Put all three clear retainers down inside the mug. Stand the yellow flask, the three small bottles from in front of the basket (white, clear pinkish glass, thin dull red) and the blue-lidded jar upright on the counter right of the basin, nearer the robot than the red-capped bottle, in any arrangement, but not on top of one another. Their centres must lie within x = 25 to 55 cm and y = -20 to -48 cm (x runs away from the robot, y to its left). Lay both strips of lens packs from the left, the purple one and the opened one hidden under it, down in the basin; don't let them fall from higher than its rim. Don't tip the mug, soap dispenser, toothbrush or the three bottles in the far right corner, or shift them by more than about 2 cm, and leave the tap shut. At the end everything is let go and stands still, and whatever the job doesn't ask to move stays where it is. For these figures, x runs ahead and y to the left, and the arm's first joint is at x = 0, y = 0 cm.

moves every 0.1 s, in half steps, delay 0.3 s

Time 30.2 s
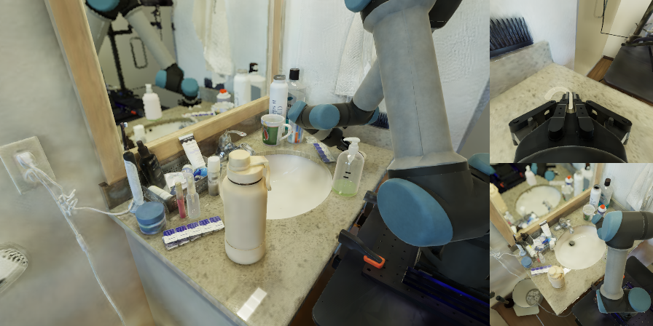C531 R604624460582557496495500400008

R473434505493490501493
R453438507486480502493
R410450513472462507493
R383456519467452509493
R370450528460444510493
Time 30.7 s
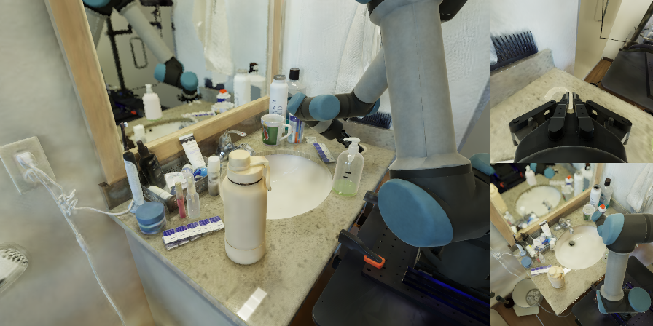C531 R602616461582557497498497400008

R378436529461444508493
R385420535460444510493
R387412534460444510493
R388410541458444509493
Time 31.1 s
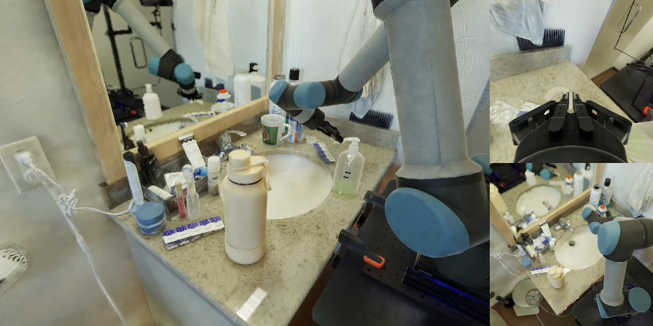C531 R582607464578562508528477407008

R389410545458442509493
R389420559458442509493
R391428568458440509493
R400452588458440509493
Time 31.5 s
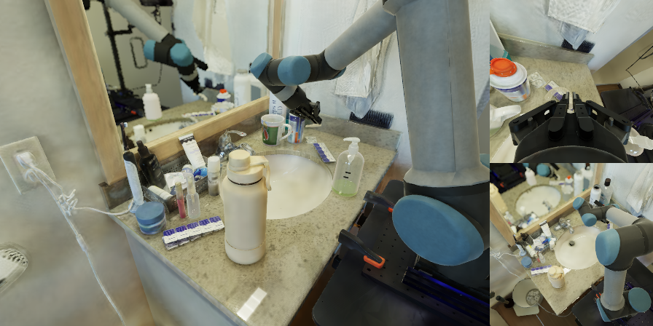C531 R562592471569570517559458431008

R404470601456440510493
R423496594458446509493
R436508581464450507493
R464530549479470503493
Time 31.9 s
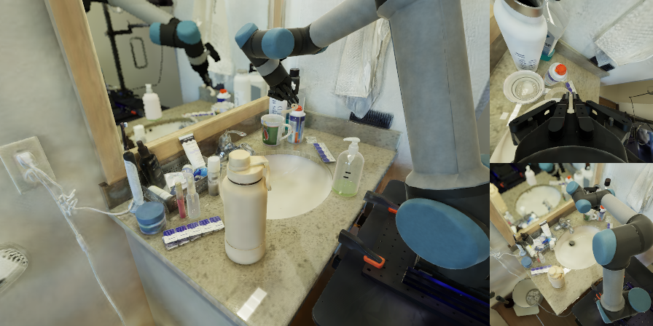C531 R543580485558579521581449470008

R479542532490486502493
R495534511
R497518505
R500504500
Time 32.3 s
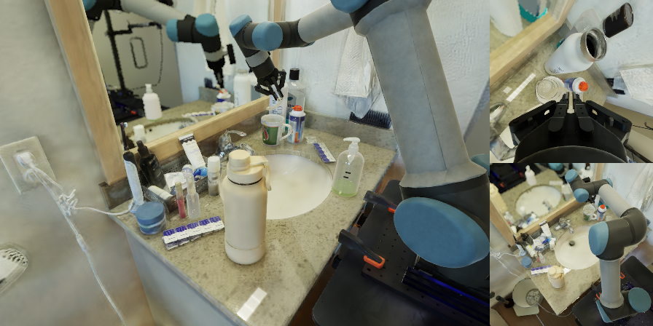C531 R532582498549585519587450502008

R502504501
R502504501
R500504500
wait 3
R500518500
R499532502
R499546502
R500550500
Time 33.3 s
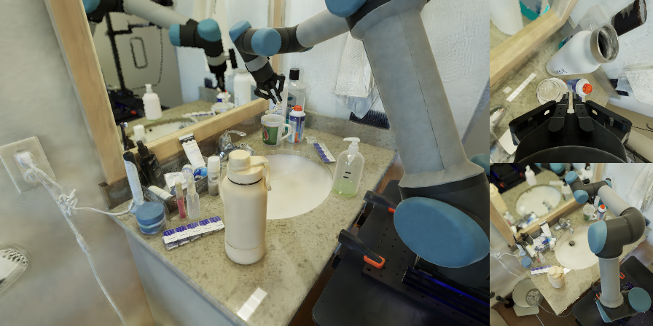C531 R532585499548585519587450503008

R501552498
R501554498
R501550498
R501548498
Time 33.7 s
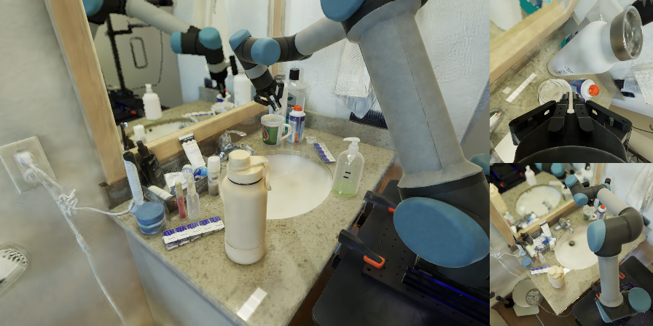C531 R531592499548585519587450503008

R501528498
R501514498
R501504498500500500514
R501502498500500500509
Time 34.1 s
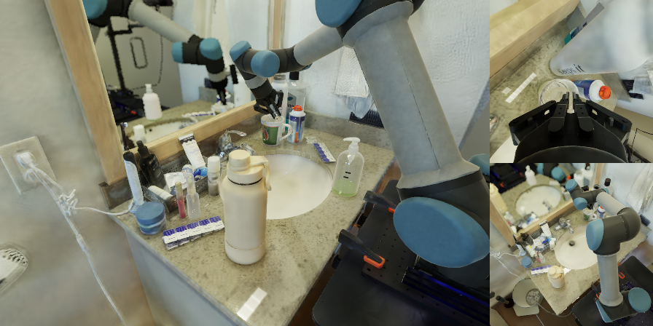C531 R531600499548585519587450503008

R502502496500500500509
hold
hold
hold
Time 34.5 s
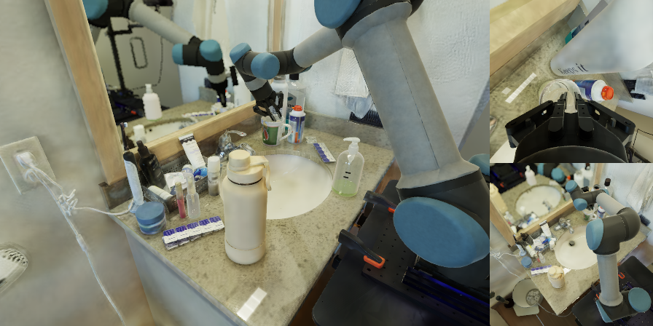C531 R531601499548585519587450503017

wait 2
R499468502
R499438502
R486416483500502500500
R476416462499504502500
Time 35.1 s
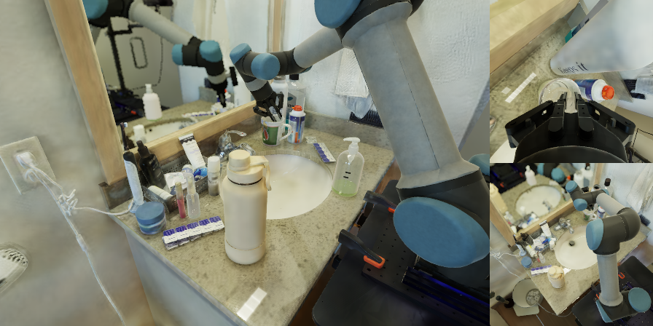C531 R532601499548585519587450503017

R448442421499506506508
R431468393499506511508
R416490373499506511513
R418492372499506511506
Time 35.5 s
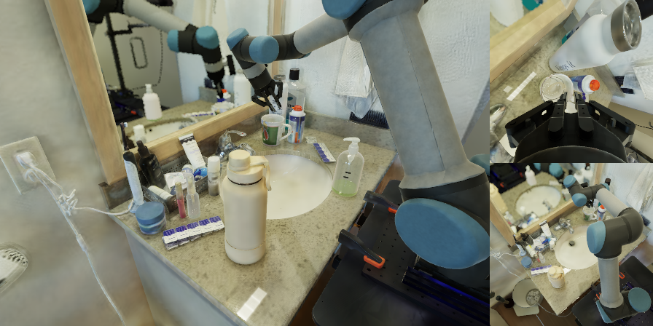C531 R529589494548586518587451502017

R419492370499508511510
R420492368498508510505
R420492368498508510510
R423492367498506510506
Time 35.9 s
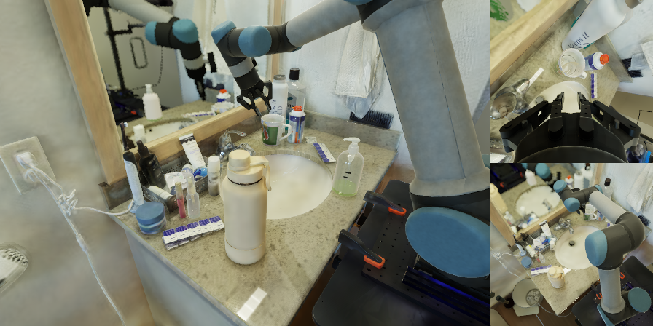C531 R515586472543589515590457498030

R425492366498510514511
R426492364496512518506
R426494364496516522512
R427492363496516522506
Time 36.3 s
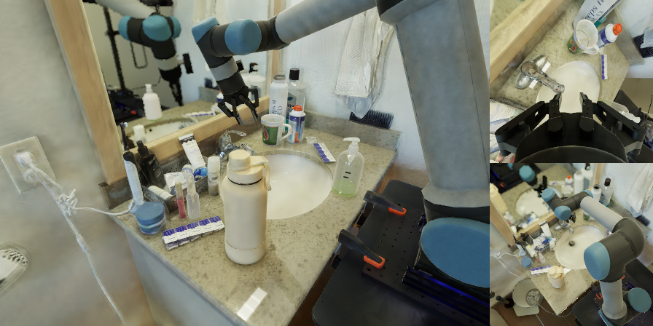C531 R501585449538592512593463494040

R429492363496518522511
R429490363496516522506
R426494364497518525511
R424498365496518527506
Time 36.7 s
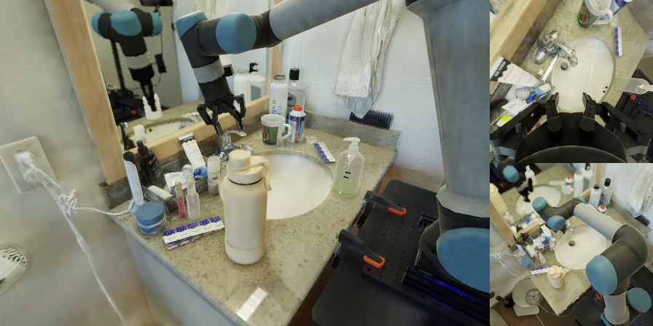C531 R487583424526596507596475486052

R419508370495520529514
R413514374495520531508
R404532389495514520513
R397546404498506508505
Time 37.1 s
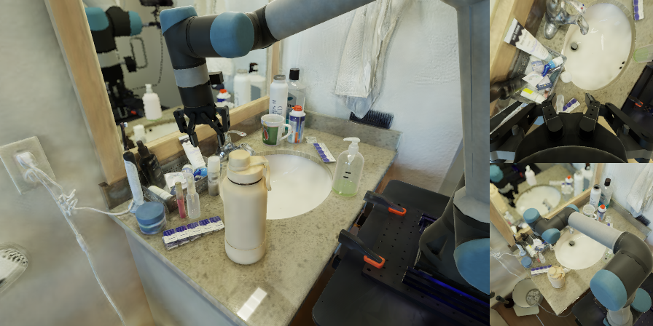C531 R474583400511599502596490475063

R390574438500500500510
R388590461501500498505
R406594483500500500509
R424586487
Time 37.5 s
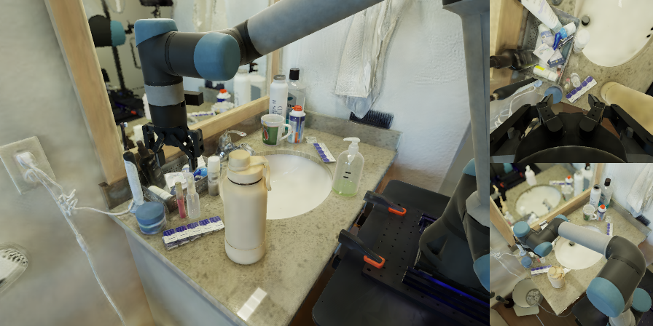C531 R456589381500600500595500468076

R454574494
R469566496
R488540497
R495518497
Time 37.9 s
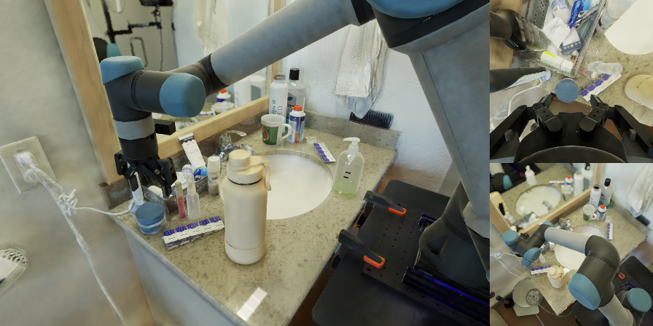C531 R440604377500600500595500468085

hold
hold
hold
R501512498
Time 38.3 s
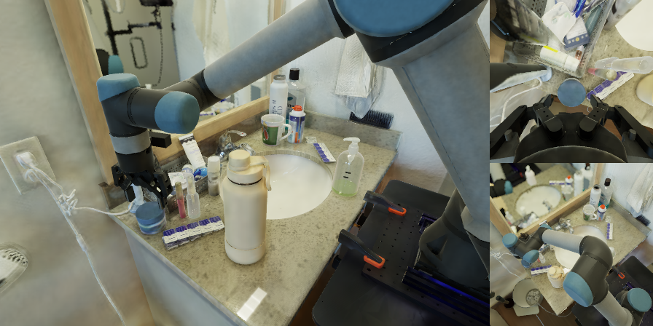C531 R438611376500600500595500468085

R503520499
R503536499
R503546499
R503554499
R503552499
R503534499
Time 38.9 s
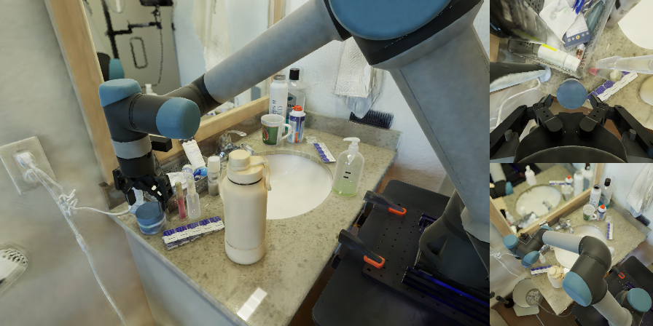C531 R438614376499600500595501468085

R503518499
R503504499499500497460
R503502499499500497460
R503500499500500500460
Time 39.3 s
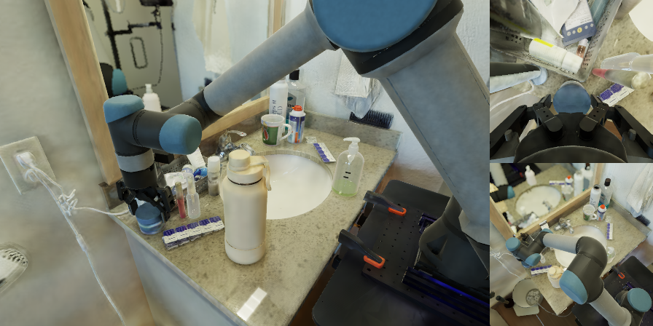C531 R438622376499600500595501468085

R500498500500500500460
R500498500500500500460
R500498500500500500460
R500498500500500500460
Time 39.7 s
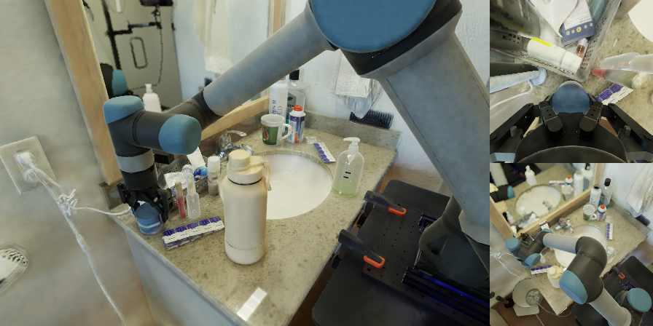C531 R438622376500600500595500468068

hold
hold
hold
hold
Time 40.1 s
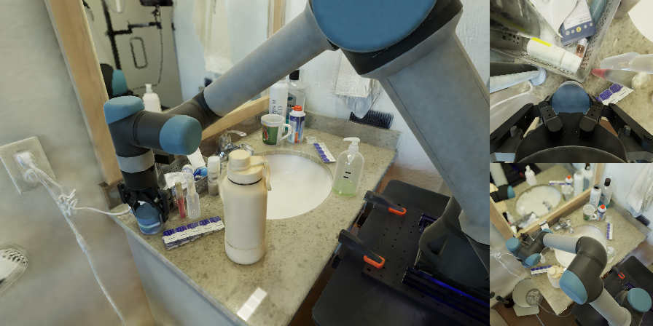C531 R438622376500600500595500468068

R498472495
R497444488
R495416482
R495408482
R503398495
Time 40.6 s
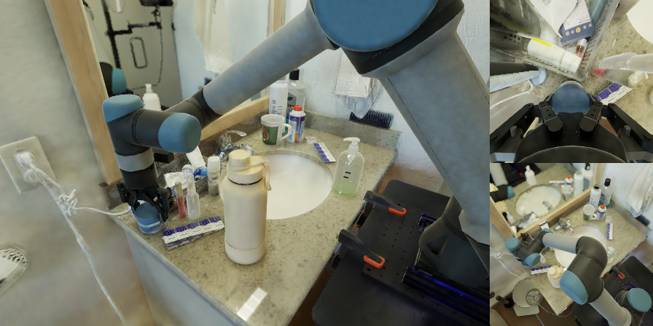C531 R438620376501600500595499468068

R512394508
R527380532
R537370553501502503490
R545362565
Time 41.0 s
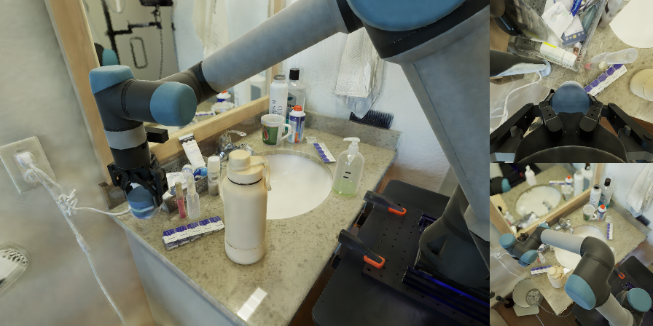C531 R439602374501600500595499468068

R545362565
R549364565500502500490
R553364566
R568376571502504501490
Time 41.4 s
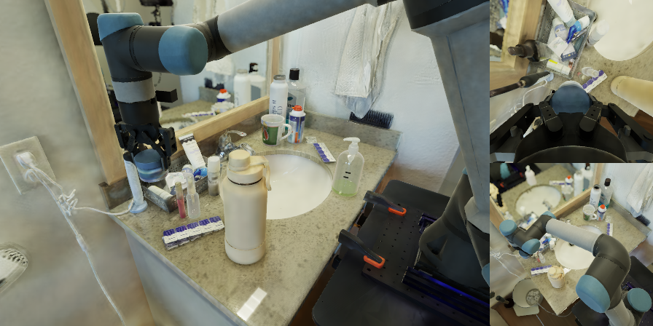C531 R446582382500600500595500468068

R581386573
R604416575
R618438574499502502490
R631476570
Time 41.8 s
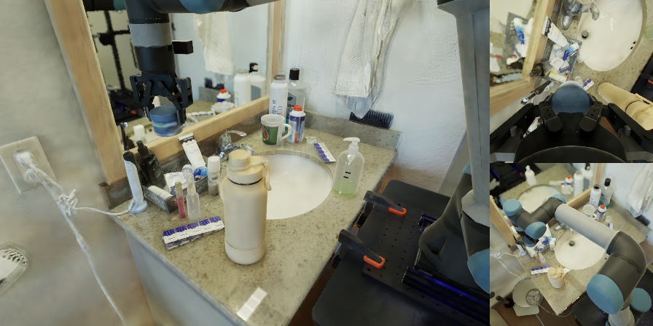C531 R456559393501600500594499466068

R635498565
R639530556500502500490
R637542551
R636554545
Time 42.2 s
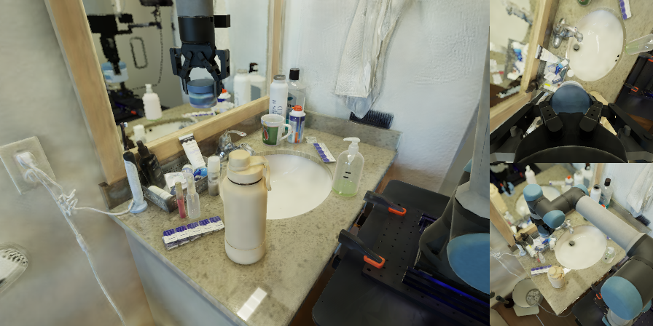C531 R480551408500600500594500465068

R633556546
R633558546500502500490
R633558546
R634558544
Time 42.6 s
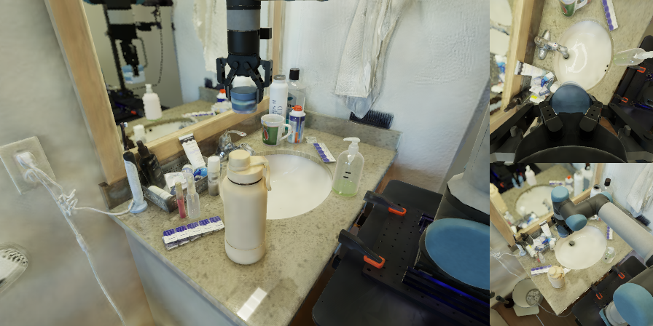C531 R502558415500600500593500464068

R634560544
R634560544502502501490
R634560544
R634558544
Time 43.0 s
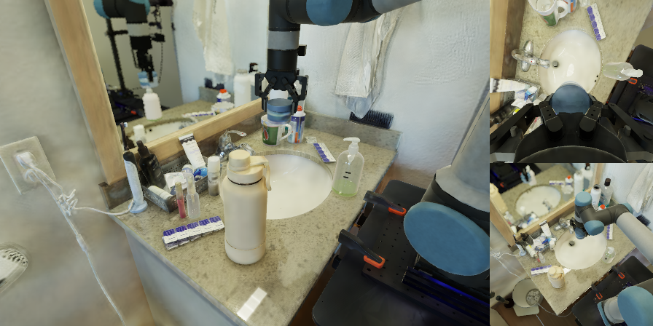C531 R526569423500600499593500464068

R634558544
R634558544500502500490
R634560544
R634560544
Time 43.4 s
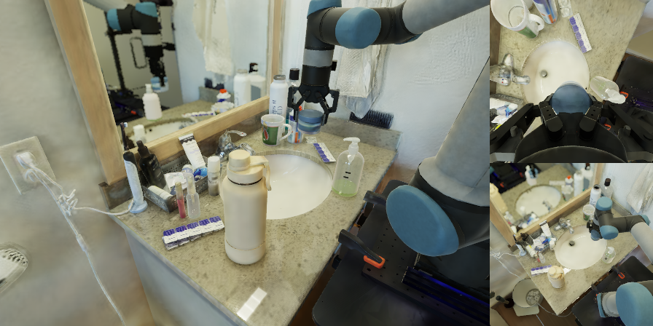C531 R550580431500600500593500463068

R634562544
R634562544500502500490
R632562544
R634562544
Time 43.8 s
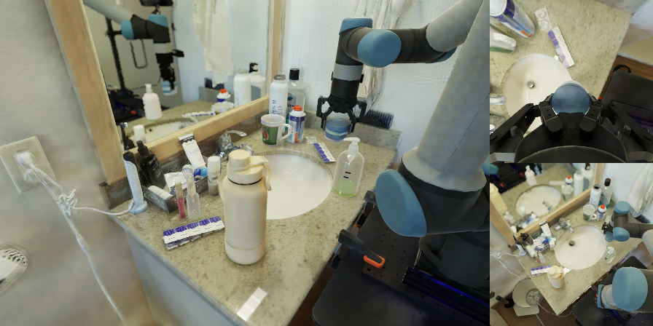C531 R574591440500600500593500462068

R633562546498502499490
R631560550498504499490
R631558554500506500490
R597544567500512500490
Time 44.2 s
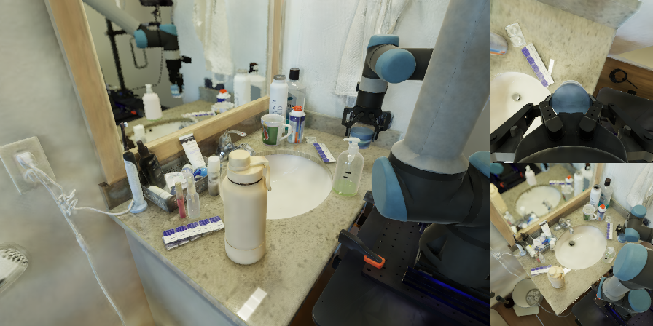C531 R598602448500600501592500461068

R564532576500518500490
R524534557500514500490
R512546527500506500490
R502536505
